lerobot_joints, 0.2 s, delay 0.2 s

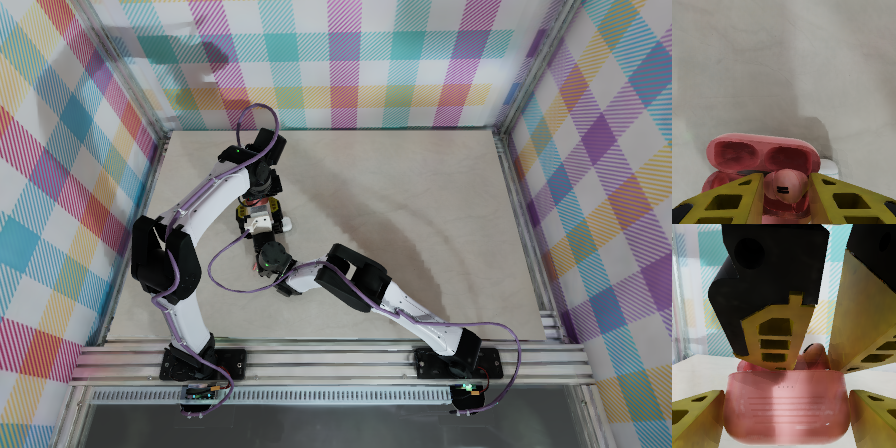R joints 64 154 99 76 49 -15, 388 193 127, 95 21 23, 21 -98 1, 60. L joints -24 106 93 -57 -19 -37, 412 183 150, 42 17 -89, 30 -95 -4, 22. Camera -150 -24 942, 50 1 -87, 0 -100 -1
{"right_j1.pos": 63.8, "right_j2.pos": 154.2, "right_j3.pos": 98.5, "right_j4.pos": 75.8, "right_j5.pos": 48.9, "right_j6.pos": -15.4, "right_grip.pos": 64, "left_j1.pos": -24.3, "left_j2.pos": 106.3, "left_j3.pos": 93.2, "left_j4.pos": -56.8, "left_j5.pos": -19.1, "left_j6.pos": -36.8, "left_grip.pos": 24}

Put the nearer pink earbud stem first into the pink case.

{"right_j1.pos": 63.8, "right_j2.pos": 154.0, "right_j3.pos": 98.6, "right_j4.pos": 75.8, "right_j5.pos": 48.8, "right_j6.pos": -15.3, "right_grip.pos": 21, "left_j1.pos": -24.1, "left_j2.pos": 106.2, "left_j3.pos": 93.1, "left_j4.pos": -56.9, "left_j5.pos": -18.3, "left_j6.pos": -36.4, "left_grip.pos": 40}
